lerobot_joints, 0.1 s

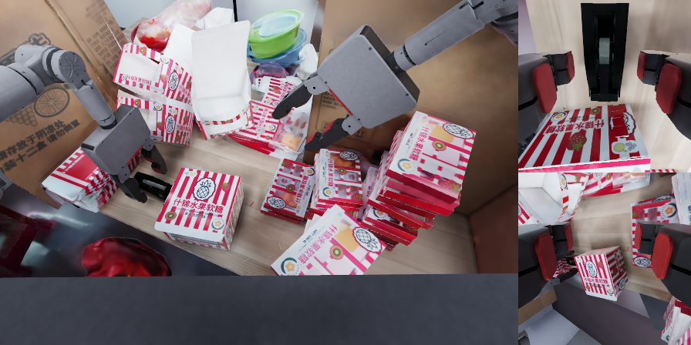R joints 28 71 120 74 -5 33 27, 632 -98 313, 28 50 -82, -41 -71 -57, 106. L joints 7 71 2 -33 90 -82 96, 614 393 66, 0 -1 -100, 92 -39 1, 106. Torso joints 582. Base. Head 0 54. Camera 137 0 801, 58 1 -82, -1 -100 -1
{"right_j1.pos": 28.5, "right_j2.pos": 71.2, "right_j3.pos": 119.6, "right_j4.pos": 74.5, "right_j5.pos": -4.5, "right_j6.pos": 33.0, "right_j7.pos": 27.1, "right_grip.pos": 100, "left_j1.pos": 6.7, "left_j2.pos": 71.2, "left_j3.pos": 1.9, "left_j4.pos": -33.4, "left_j5.pos": 89.7, "left_j6.pos": -82.4, "left_j7.pos": 95.6, "left_grip.pos": 100, "t1.pos": 581.7, "forward.pos": 0.0, "left.pos": 0.0, "turn_left.pos": 0.0, "pan.pos": 0.0, "tilt.pos": 54.4}

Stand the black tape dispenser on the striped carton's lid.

{"right_j1.pos": 28.5, "right_j2.pos": 71.2, "right_j3.pos": 119.6, "right_j4.pos": 74.5, "right_j5.pos": -4.5, "right_j6.pos": 33.0, "right_j7.pos": 27.1, "right_grip.pos": 100, "left_j1.pos": 7.3, "left_j2.pos": 71.4, "left_j3.pos": 2.1, "left_j4.pos": -32.9, "left_j5.pos": 89.7, "left_j6.pos": -81.8, "left_j7.pos": 95.8, "left_grip.pos": 100, "t1.pos": 581.7, "forward.pos": 0.0, "left.pos": 0.0, "turn_left.pos": 0.0, "pan.pos": 0.0, "tilt.pos": 54.3}
